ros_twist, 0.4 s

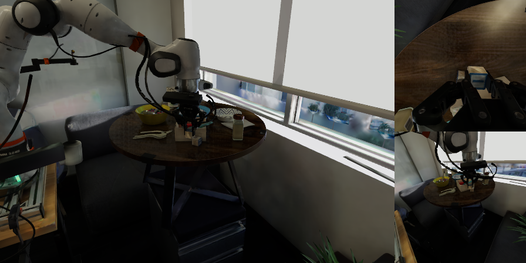R 634 -262 65, 0 -1 -100, -68 74 0, 30. Camera 261 -1056 449, 42 82 -40, 89 -46 -1

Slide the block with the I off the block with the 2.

twist: {linear: {x: -0.026, y: 0.000, z: -0.081}, angular: {x: 0.00, y: 0.00, z: 0.00}}
gripper: {position: 0.000}
